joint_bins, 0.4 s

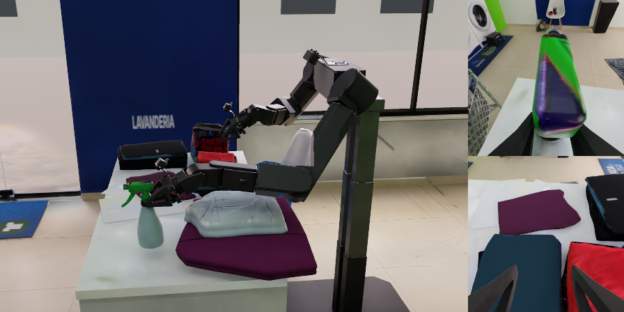R joints -17 46 45 -128 -31 -53 53, 403 -228 203, 82 6 -57, 8 -100 0, 59. L joints 41 -25 -27 64 33 22 -30, 676 355 188, 89 19 -41, 21 -98 -1, 36. Camera 552 1788 853, -9 -94 -34, -100 10 0

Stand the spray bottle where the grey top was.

128 128 128 128 128 128 128 153 127 138 121 133 125 128 126 0
